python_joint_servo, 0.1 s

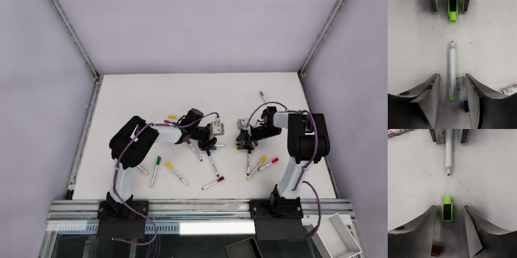R joints 0 109 56 -39 -57 -93, 294 -184 19, -2 84 -54, 100 2 -1, 40. L joints -42 118 64 10 38 31, 292 -75 22, 0 -83 -55, -100 -1 1, 37. Camera -171 6 960, 50 1 -87, 0 -100 -2
right.servo_j([-0.006, 1.911, 0.973, -0.689, -1.002, -1.630])
right.gripper.move(0.040)
left.servo_j([-0.733, 2.066, 1.114, 0.169, 0.672, 0.534])
left.gripper.move(0.037)

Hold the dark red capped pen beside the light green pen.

right.servo_j([-0.006, 1.868, 0.961, -0.699, -0.994, -1.625])
left.servo_j([-0.733, 2.032, 1.103, 0.163, 0.666, 0.525])
